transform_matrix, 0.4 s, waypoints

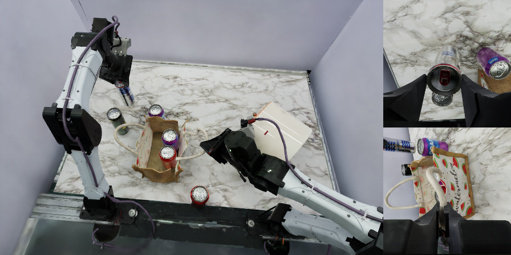R 217 -29 201, 70 49 -52, -13 -63 -77, 9. L 451 315 212, 42 -4 -91, -11 -99 -1, 53. Camera -83 5 855, 48 2 -88, 8 -100 2
right matrix: 0.699 -0.133 0.703 0.217 -0.609 -0.626 0.487 -0.029 0.375 -0.768 -0.519 0.201; gripper: 0.009
left matrix: 0.901 -0.110 0.419 0.451 -0.103 -0.994 -0.040 0.315 0.421 -0.008 -0.907 0.212; gripper: 0.053

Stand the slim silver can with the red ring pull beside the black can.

right gripper: 0.006
left matrix: 0.893 -0.129 0.432 0.443 -0.116 -0.992 -0.055 0.320 0.436 -0.001 -0.900 0.172; gripper: 0.012
